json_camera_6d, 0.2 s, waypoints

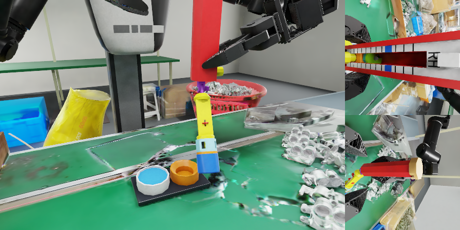R -55 -210 422, 91 35 22, 10 34 -94, 62. L 71 -117 478, -88 46 8, -9 -33 94, 47. Camera 366, -2 -94 -34
{"right": {"position": [-0.055, -0.210, 0.422], "rotation": [0.405, -0.872, -0.275, 0.095, 0.339, -0.936], "gripper": 0.062}, "left": {"position": [0.071, -0.117, 0.478], "rotation": [-0.459, -0.821, -0.339, -0.092, -0.335, 0.938], "gripper": 0.047}}

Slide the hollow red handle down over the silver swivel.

{"right": {"position": [-0.055, -0.210, 0.422], "rotation": [0.405, -0.872, -0.276, 0.094, 0.340, -0.936], "gripper": 0.063}, "left": {"position": [0.066, -0.114, 0.476], "rotation": [-0.460, -0.822, -0.335, -0.086, -0.335, 0.938], "gripper": 0.031}}
